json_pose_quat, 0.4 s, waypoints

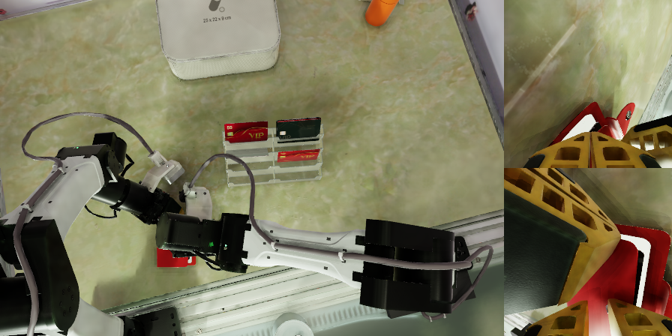R 164 165 37, 10 53 -84, -16 -83 -54, 12. L 212 160 29, -42 -59 -69, -44 -53 73, 0. Camera 144 17 808, 16 -4 -99, -23 -97 0
{"right": {"position": [0.164, 0.165, 0.037], "rotation": [0.281, -0.955, 0.090, -0.027], "gripper": 0.012}, "left": {"position": [0.212, 0.160, 0.029], "rotation": [0.381, 0.867, -0.303, -0.108], "gripper": 0.000}}

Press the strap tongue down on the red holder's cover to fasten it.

{"right": {"position": [0.152, 0.120, 0.051], "rotation": [0.289, -0.952, 0.098, -0.029], "gripper": 0.018}, "left": {"position": [0.213, 0.179, 0.006], "rotation": [0.329, 0.879, -0.325, -0.121]}}
